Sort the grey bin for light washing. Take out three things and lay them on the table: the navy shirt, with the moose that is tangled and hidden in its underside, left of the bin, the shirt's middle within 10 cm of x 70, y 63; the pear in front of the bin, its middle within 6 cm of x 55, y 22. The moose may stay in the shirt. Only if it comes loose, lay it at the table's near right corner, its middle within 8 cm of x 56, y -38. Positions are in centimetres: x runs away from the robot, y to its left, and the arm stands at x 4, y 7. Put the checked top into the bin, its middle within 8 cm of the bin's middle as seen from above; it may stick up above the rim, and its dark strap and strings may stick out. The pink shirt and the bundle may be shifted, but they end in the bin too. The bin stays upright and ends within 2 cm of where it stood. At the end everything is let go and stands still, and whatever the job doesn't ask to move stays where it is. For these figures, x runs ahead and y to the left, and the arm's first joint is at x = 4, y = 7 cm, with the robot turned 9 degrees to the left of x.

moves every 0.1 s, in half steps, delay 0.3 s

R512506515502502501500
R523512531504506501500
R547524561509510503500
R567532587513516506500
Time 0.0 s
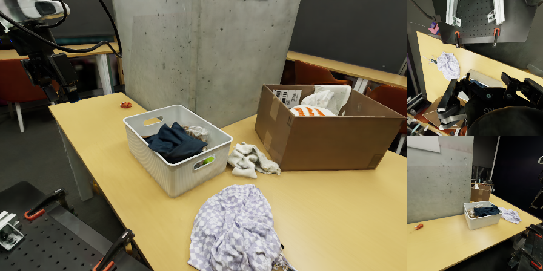C531 R422557374525597496416523549089e380449269

R585540608513518506500
R594546619514520507500
R597550629514520507500
R596552631514520509500
R596552633514522507500
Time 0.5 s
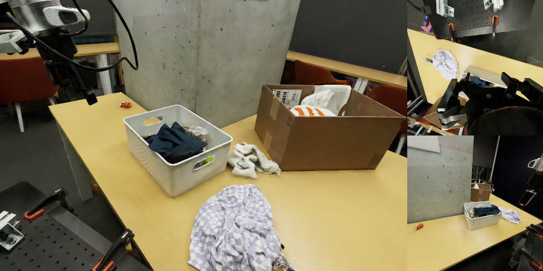C531 R430561384522598502419517556089e386449278

R596550633514522507500
R596548633514522507500
R598548633516520508500
R596546631517520506500
R596546626515520505500
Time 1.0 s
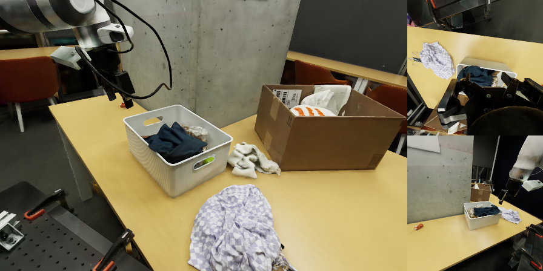C531 R446570405517598509426507567089e402453297

R581538609511518504500
R570530592510514501500
R548516563506510500500
R531506540505506498500
R517498523
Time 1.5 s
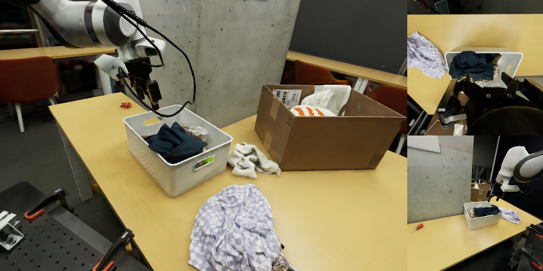C531 R460579424513598516434497575089e416463312

R512492513
R511492510
R510492508
R508496507
R505498504
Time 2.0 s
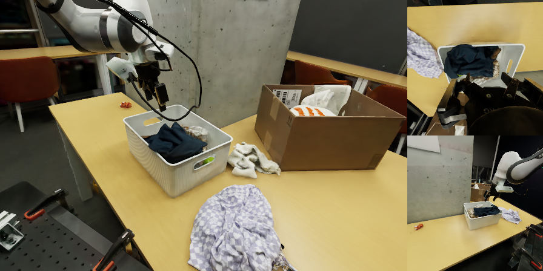C531 R464581430513598518436494577089e419468317

hold
hold
hold
hold
hold
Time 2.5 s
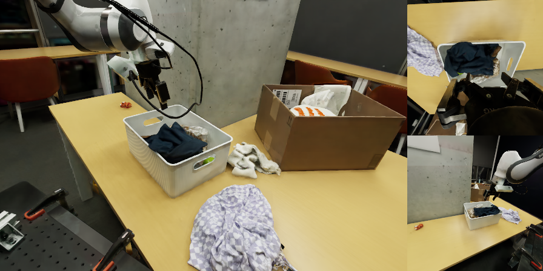C531 R465580431514597518437495577089e419468317

hold
R506518502
R513534506497498501500
R524566515
R534592524496496501500
R538612532496494501500
R540622537496494501500
R532612536
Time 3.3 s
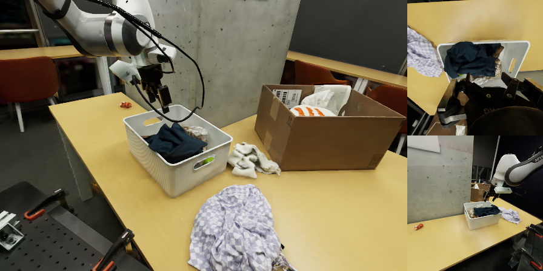C531 R467585431514598517437496577089e421471320

R526598534
R520572528
R515550524
R511536518
R510530514
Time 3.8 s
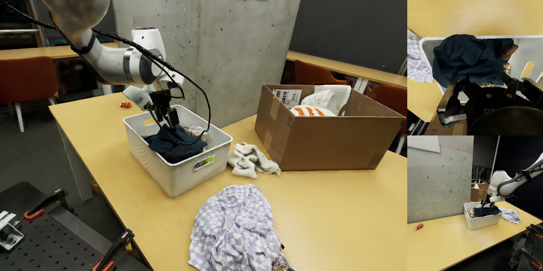C531 R472606435514598514436498577089e427484329

R508522507
R509518503
R510514501
R511512499
R511512498
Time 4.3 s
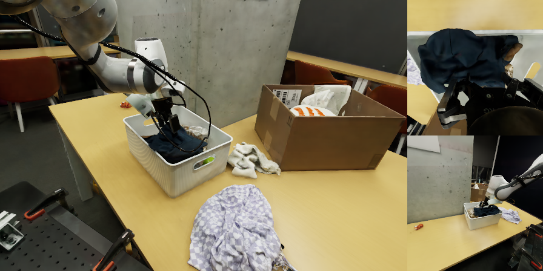C531 R473612437514598514435498576089e428489332

R510510497
R508508496
R505508498
R503506497
R501506496
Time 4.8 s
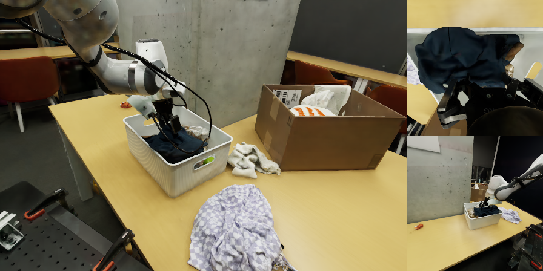C531 R473612438514598515435498576089e429490332

R501506496
R501506496
R501506496
R501506496
R501506498
R501506498
R501506498
R501506496
R499506496500500500460
R499506496500500500460
R499506496500500500460
R498506495500500500460
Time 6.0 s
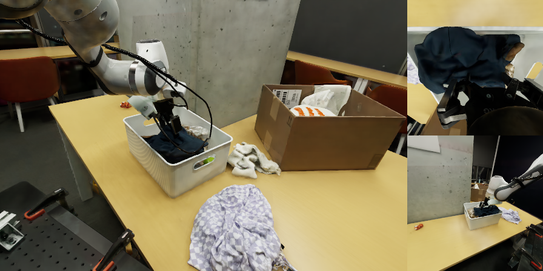C531 R474612438514598515434498576088e429490332

R498508495500500500460
R498510495499500502460
R496516492499500502460
R497520490499500502460
R499524489499500502468
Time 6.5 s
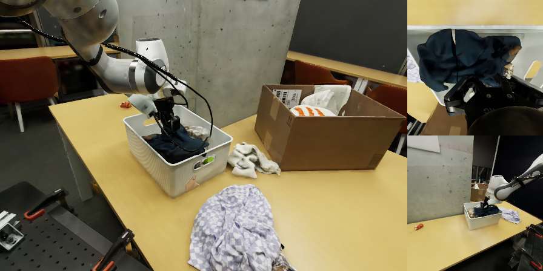C531 R474611438515598516434498575046e428490332

R502524488499502502473
R502524488499502502475
R502524488497502501475
R502524488497502501475
R502524488
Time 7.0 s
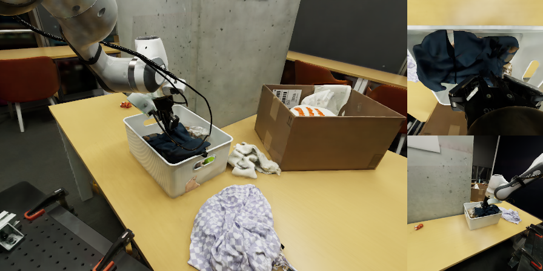C531 R474610439515598516434498575025e428489332

R502524488
R502524488
R502524488
R502524488
R502524488
R502524488
R502524488
R502522488
R502522488
R502522488
R502522488
R502522488
R502522488
R502522488
R502522488
R502522488
R502522488
R502522488
R502522488
R502522488
R502522488
R502522488
R502522488
R502522488
R502522488
R502522488
R496506486
R490492486
R481464487
R475438487
R467394484499502502490
R460358482501502503490
R459320477505502504477
R457296470506502506479
R457282466508502507482
R450282466508500507484
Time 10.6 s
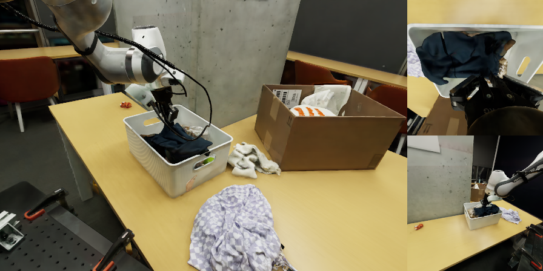C531 R473600442516597518433497575020e426485330

R419304484510498508486
R388330506511496510489
R351382533512496513490
R332426552514496513490
R323462566514500515490
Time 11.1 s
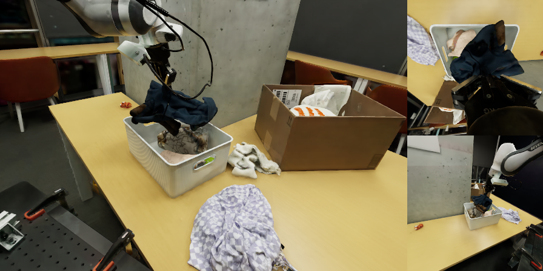C531 R470566444517595526434491575011e420471320

R321478576516500514490
R326482586518502515490
R330484593518502515490
R336482600519502513490
R339480605519502513490
